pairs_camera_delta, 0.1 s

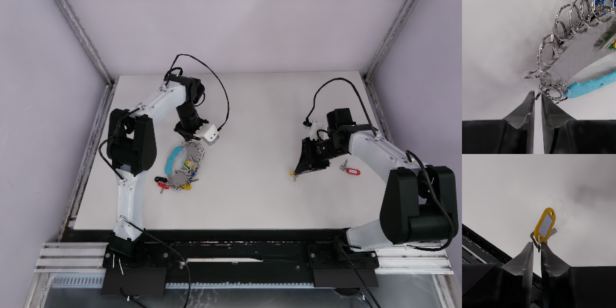R 224 49 839, -53 25 81, 84 3 54, 3. L -152 -57 946, 14 64 76, -53 69 -49, 4. Camera 853, -3 -49 -87

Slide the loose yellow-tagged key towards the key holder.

R: position x=+1 y=-17 z=-9 rotation rx=+5.1 ry=+2.3 rz=+1.3 grip=-3 | L: position x=+29 y=-2 z=-2 rotation rx=+1.7 ry=+3.7 rz=+7.6 grip=-4
